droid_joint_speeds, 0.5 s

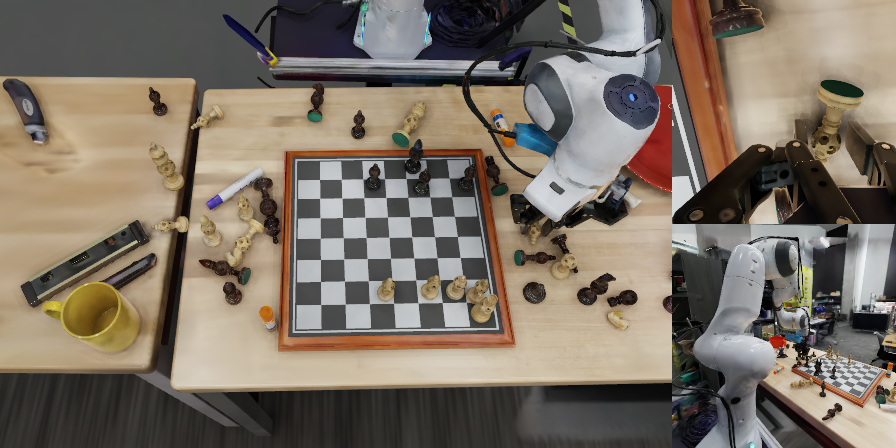R joints 19 18 1 -121 0 140 27, 543 204 14, 0 0 -100, 10 99 0, 32. Camera 947 -159 844, -45 1 -89, 2 100 1

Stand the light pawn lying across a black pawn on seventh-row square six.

[0.01, -0.01, 0.00, -0.01, -0.01, 0.00, 0.03, 1.00]
